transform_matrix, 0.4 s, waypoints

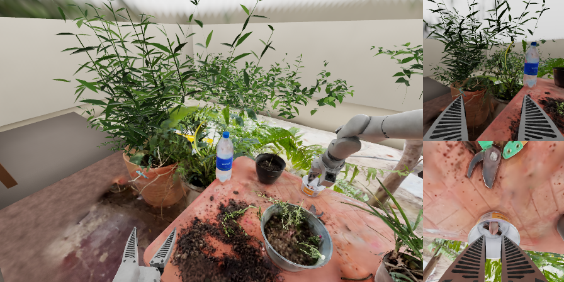R 645 -479 62, 32 -13 -94, 43 90 2, 32. L 357 209 137, 99 0 -14, 0 -100 0, 119. Base. Camera 48 24 685, 84 0 -54, 0 -100 0
right matrix: -0.848 0.426 0.316 0.645 0.407 0.905 -0.127 -0.479 -0.340 0.021 -0.940 0.062; gripper: 0.032
left matrix: 0.141 -0.002 0.990 0.357 0.000 -1.000 -0.002 0.209 0.990 0.000 -0.141 0.137; gripper: 0.119
base: 0.000 0.000 0.000

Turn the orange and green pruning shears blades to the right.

right matrix: -0.846 0.429 0.316 0.645 0.410 0.903 -0.128 -0.481 -0.340 0.021 -0.940 0.120; gripper: 0.033
left matrix: 0.142 -0.002 0.990 0.357 0.000 -1.000 -0.002 0.209 0.990 0.000 -0.142 0.137
base: 0.000 0.000 0.001
